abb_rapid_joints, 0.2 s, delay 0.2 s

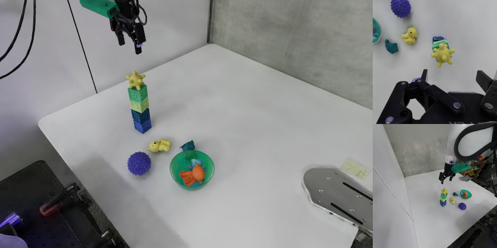R joints 29 21 -5 -102 3 123 21, 592 270 364, 2 1 -100, -3 100 1, 88. Camera 188 -384 722, 53 50 -69, 70 -72 1
MoveAbsJ [28.6,20.8,-4.7,-101.7,2.7,122.9,21.4], vmax, fine, tool0;
g_MoveTo 87.8;

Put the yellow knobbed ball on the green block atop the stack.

MoveAbsJ [28.7,21.4,-4.8,-100.7,2.1,121.2,21.6], vmax, fine, tool0;
g_MoveTo 87.7;
